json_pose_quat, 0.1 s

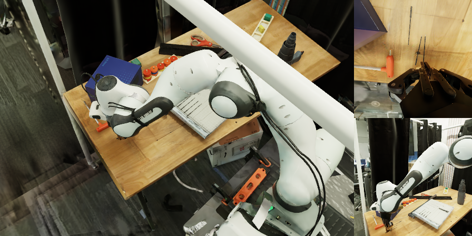R 620 274 37, 0 0 -100, -100 2 0, 2. Camera -41 552 1234, 40 -36 -84, -67 -74 -1
{"arm": {"position": [0.620, 0.274, 0.037], "rotation": [0.001, -0.700, 0.714, 0.000], "gripper": 0.002}}

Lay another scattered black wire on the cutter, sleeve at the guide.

{"arm": {"position": [0.596, 0.226, 0.090], "rotation": [-0.001, -0.706, 0.708, 0.000], "gripper": 0.000}}
